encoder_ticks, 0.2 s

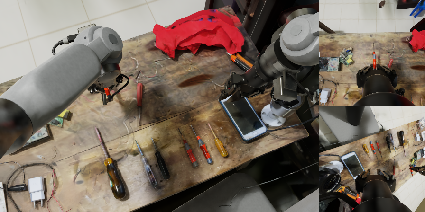R joints 43 36 -119 115 -14 -3 -21, 364 -167 122, 19 32 -93, 47 80 37, 25. L joints -22 -68 87 -75 -144 28 -44, 563 89 89, 21 -2 -98, -13 -99 0, 11. Camera 129 172 941, 34 -20 -92, -50 -86 0
2533,2456,696,3358,1890,2008,1807,25,1795,1277,3040,1195,409,2370,1543,11

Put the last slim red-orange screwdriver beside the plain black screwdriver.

2533,2456,696,3358,1890,2008,1807,25,1795,1279,3039,1191,408,2370,1542,0
